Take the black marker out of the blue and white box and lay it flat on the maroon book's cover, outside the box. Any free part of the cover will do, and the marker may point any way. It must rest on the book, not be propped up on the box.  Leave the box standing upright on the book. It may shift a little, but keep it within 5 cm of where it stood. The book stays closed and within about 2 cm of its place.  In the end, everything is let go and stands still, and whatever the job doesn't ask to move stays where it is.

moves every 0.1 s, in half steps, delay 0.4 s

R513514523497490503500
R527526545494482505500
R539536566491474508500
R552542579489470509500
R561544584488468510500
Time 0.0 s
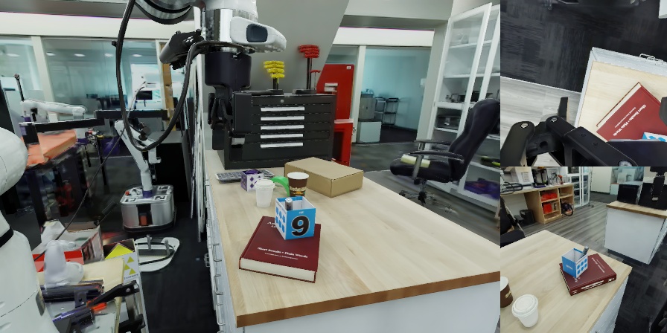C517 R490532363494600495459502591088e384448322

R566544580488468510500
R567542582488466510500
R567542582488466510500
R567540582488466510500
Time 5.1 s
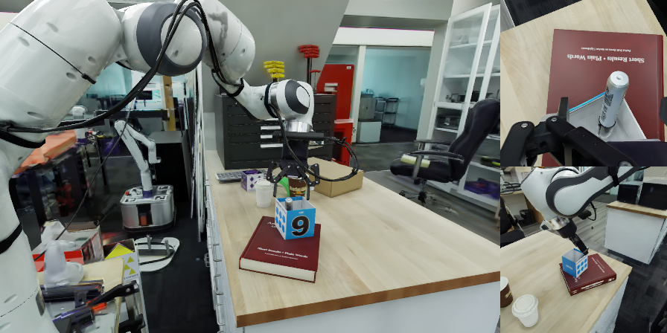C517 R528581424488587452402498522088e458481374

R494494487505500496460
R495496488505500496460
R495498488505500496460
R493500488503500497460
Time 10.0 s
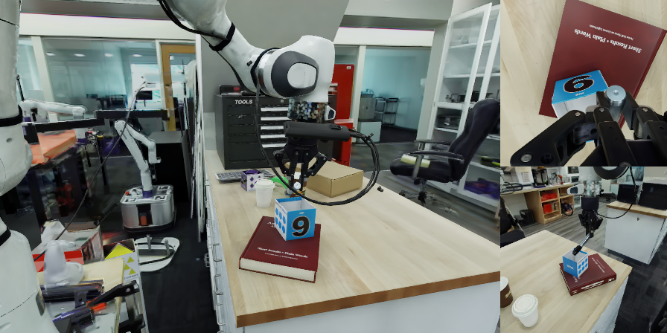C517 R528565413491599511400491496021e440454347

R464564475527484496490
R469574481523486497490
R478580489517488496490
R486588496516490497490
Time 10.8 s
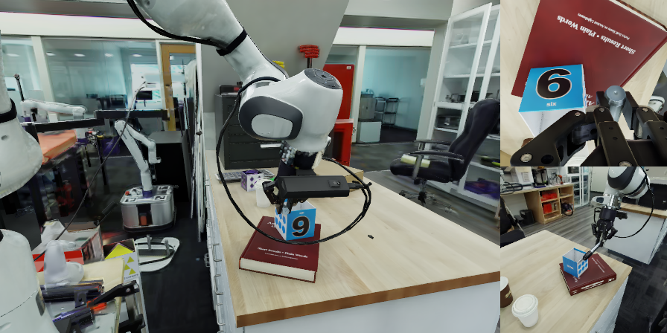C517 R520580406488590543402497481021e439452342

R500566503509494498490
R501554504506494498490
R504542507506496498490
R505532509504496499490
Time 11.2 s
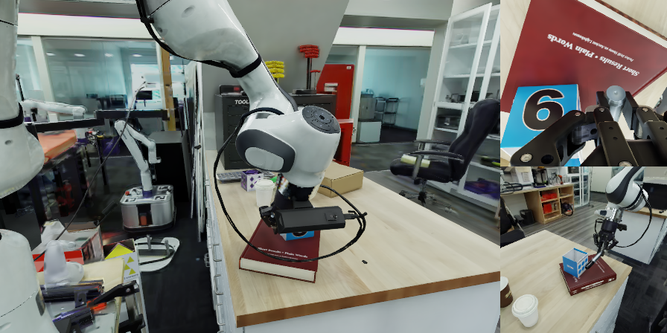C517 R518593405487587548402498478021e447456342

R506524511504496499490
R509520511
R509520511
R510522510
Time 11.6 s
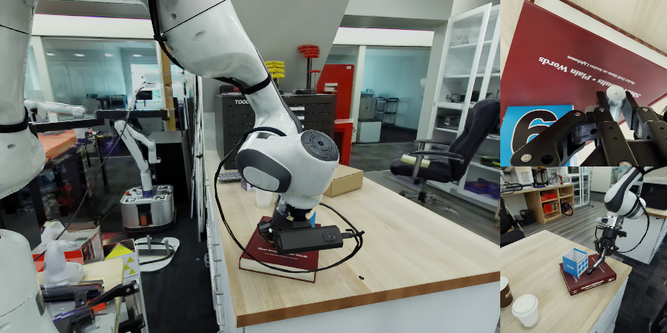C517 R517600404487586549403498477021e452459342

R509524511
R509520511
R509514511
R509508511
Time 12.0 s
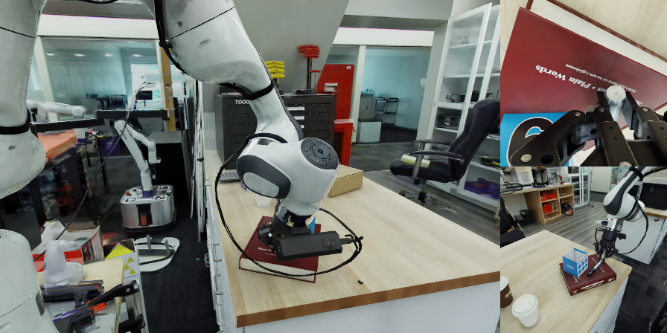C517 R517603404486586550403498476021e454461342

R508508509
R506506511
R506506508
R505506506
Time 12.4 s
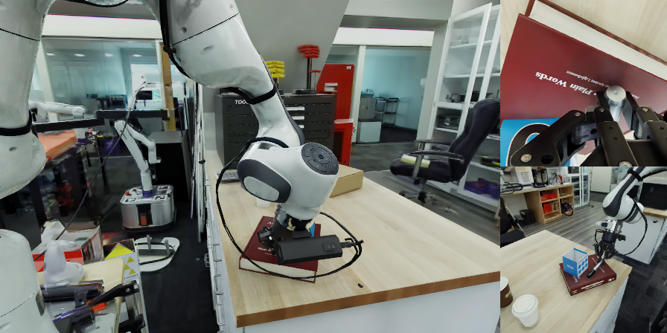C517 R517604404486586550403498476021e455462342

R503504503
hold
hold
R494502499
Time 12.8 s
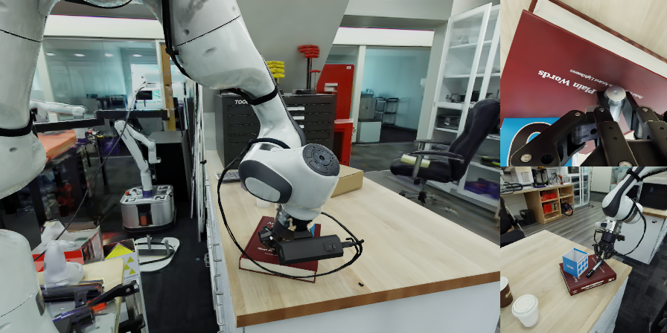C517 R518605405486585551403499475021e456462342

R494502499
R494502499
R494502499
R496500498
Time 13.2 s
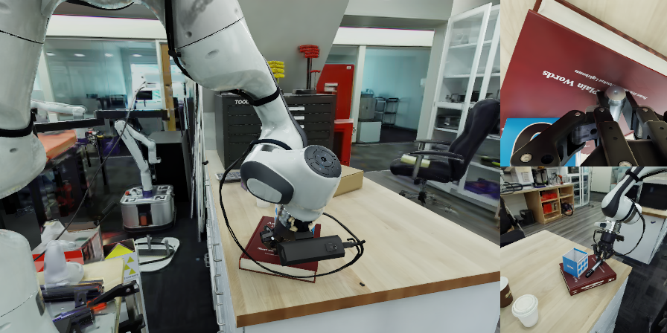C517 R519605406487585551403499475021e457463342

R496500498
R496500498
R496500498500500500520
R496500498500500500520
R496500498500500500520
R500498497500500500513
R503496497
R505496496
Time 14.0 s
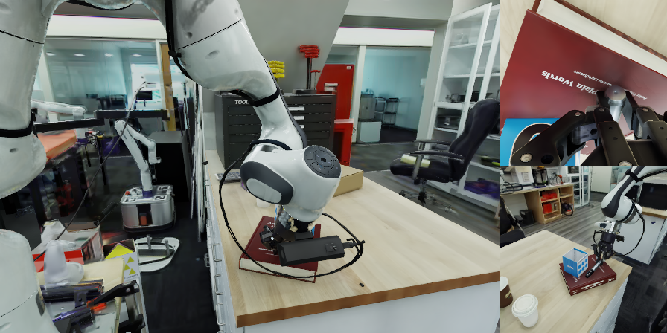C517 R518605406486585551403499475028e457463342

R505496496
R505496496
R505496496
R505496496
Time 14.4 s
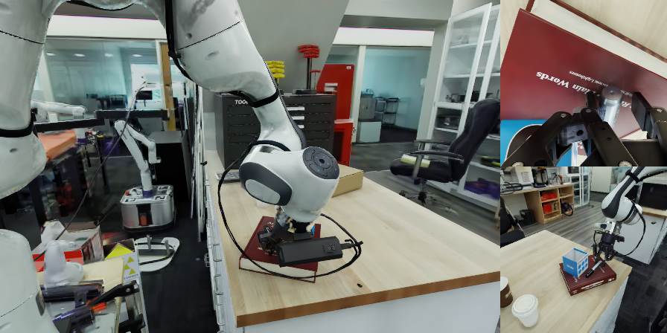C517 R517606406486585551403499475041e457463342

R505496496
R503496497
R503474500
R501452502
R500416503500500500511
R494388502500500503511
R487370500498500504519
R481364495497500505510
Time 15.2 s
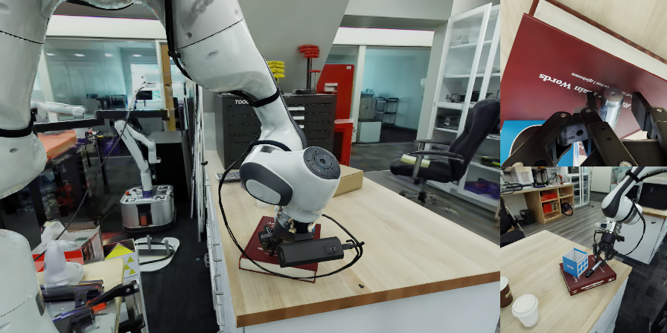C517 R519605405487585551403500475041e455462341

R476402489497500505509
R471442487495500507500
R470478486495500507500
R471498487496500508500
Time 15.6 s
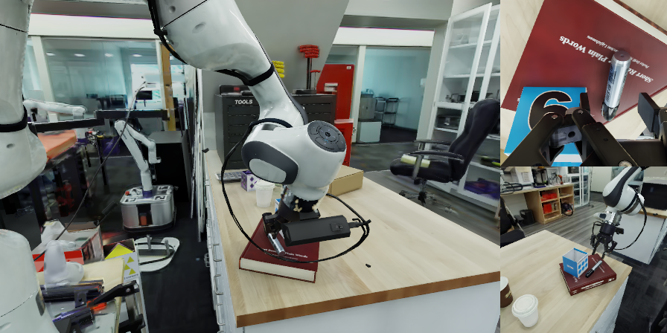C517 R522589407489584553403502475061e448457341

R476504489496500508500
R480502491496500508500
R485498494497500505500
R490496498
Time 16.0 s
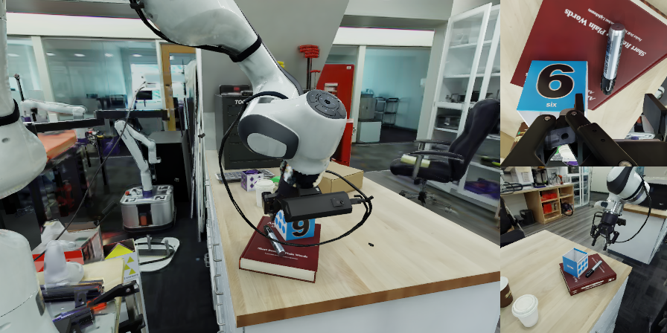C517 R521581407489585552403503476062e441453340

R494494499
R497496500
hold
hold
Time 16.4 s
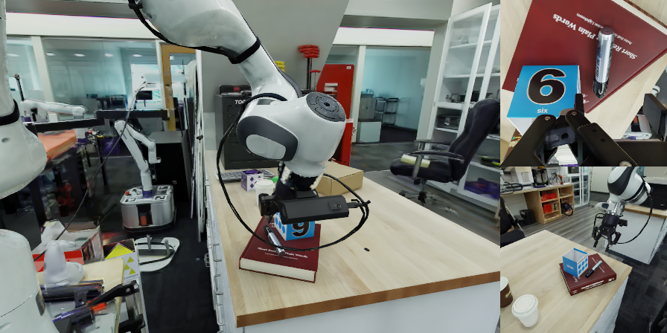C517 R518582406487585551403500476062e441453340

hold
hold
hold
hold
